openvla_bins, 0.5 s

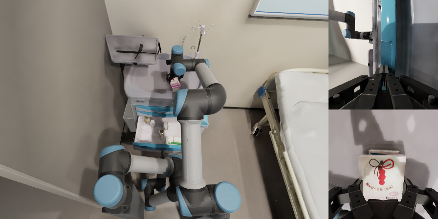R 77 -213 1316, -2 57 82, 95 -24 19, 62. L -13 337 1360, 5 -100 -1, 1 -1 100, 1. Camera 1008, 3 -57 -82

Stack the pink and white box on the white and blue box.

128 127 125 128 128 128 254 128 128 128 128 128 128 0
